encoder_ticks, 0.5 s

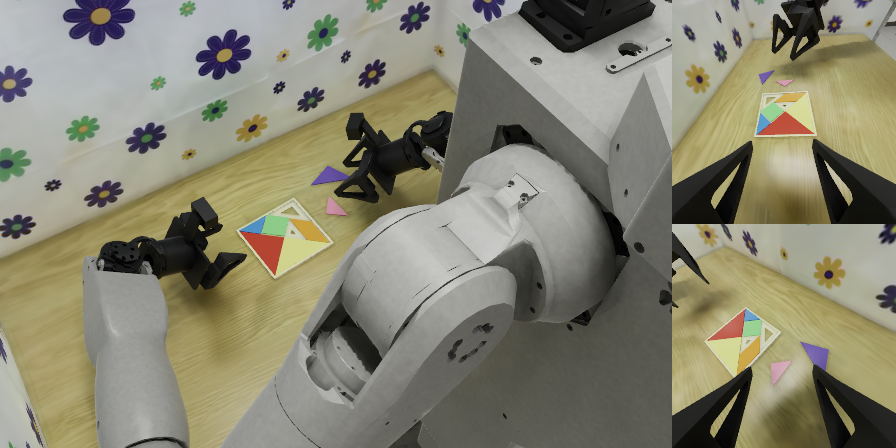R joints 11 -8 15 112 14 -44 38, 473 -12 82, 51 60 -62, 71 -70 -10, 72. L joints -6 45 -11 -96 12 -3 68, 454 233 83, 11 -86 -50, -99 -8 -8, 71. Camera -206 431 1068, 50 -31 -81, -53 -85 0
2177,1954,2223,3317,2203,1551,2485,72,1982,2555,1917,956,2186,2009,2818,71

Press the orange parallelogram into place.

done
